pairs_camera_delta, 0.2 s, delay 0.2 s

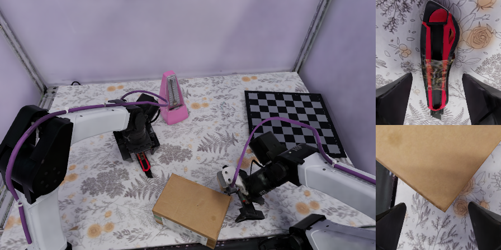R 124 222 670, -71 58 40, -26 -74 62, 84. L -160 99 823, -15 36 92, 90 -34 28, 65. Camera 717, -1 -64 -77

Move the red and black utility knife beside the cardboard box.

R: rotation rx=-0.1 ry=-0.1 rz=+0.0 | L: position x=+0 y=+0 z=+0 rotation rx=+0.1 ry=-0.1 rz=-0.1 grip=-40
